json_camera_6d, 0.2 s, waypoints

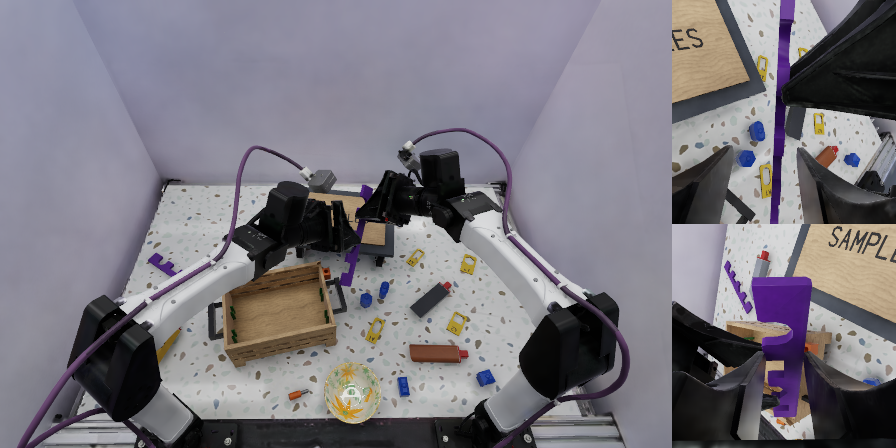R 64 -23 788, -70 -11 71, 68 22 70, 32. L 24 27 783, 69 -16 70, 72 8 -69, 49. Camera 871, 2 -62 -78
{"right": {"position": [0.064, -0.023, 0.788], "rotation": [0.230, -0.970, 0.080, 0.679, 0.219, 0.701], "gripper": 0.032}, "left": {"position": [0.024, 0.027, 0.783], "rotation": [-0.052, -0.984, -0.173, 0.717, 0.084, -0.692], "gripper": 0.049}}

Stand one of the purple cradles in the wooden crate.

{"right": {"position": [0.063, -0.022, 0.790], "rotation": [0.229, -0.970, 0.084, 0.684, 0.222, 0.695], "gripper": 0.000}, "left": {"position": [0.033, 0.018, 0.776], "rotation": [-0.054, -0.981, -0.189, 0.700, 0.098, -0.707], "gripper": 0.048}}
